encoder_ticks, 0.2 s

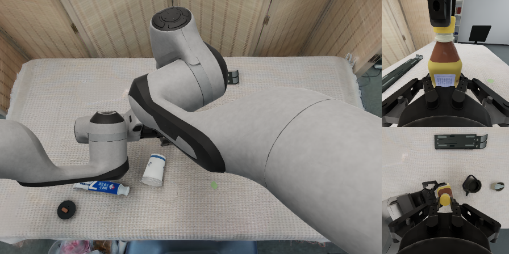R joints -2 11 26 -116 -6 125 -14, 538 -24 224, 0 0 -100, -8 -100 0, 28. L joints 44 48 -58 -126 -70 150 102, 536 -25 99, 15 -92 -37, -99 -17 1, 60. Camera 209 -41 855, 39 -1 -92, -6 -100 -2
2020,2169,2348,734,1985,3470,1889,28,2552,2598,1388,613,1246,3757,3209,60

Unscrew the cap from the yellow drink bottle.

1994,2172,2376,736,1976,3467,1546,0,2551,2599,1388,613,1247,3758,3212,20
